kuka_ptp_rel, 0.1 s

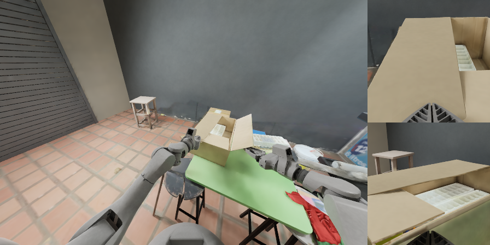R joints -72 -10 39 -125 9 -31 55, 519 -356 209, 89 37 -26, 38 -92 0, 0. L joints 38 12 32 -114 -25 48 14, 647 -88 186, 81 -44 -37, -48 -88 0, 0. Base. Camera 43 23 665, 86 0 -50, 0 -100 0

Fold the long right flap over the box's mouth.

R: PTP_REL {A1 1.11, A2 -0.60, A3 -1.87, A4 -3.27, A5 -0.61, A6 -4.76, A7 -1.61}
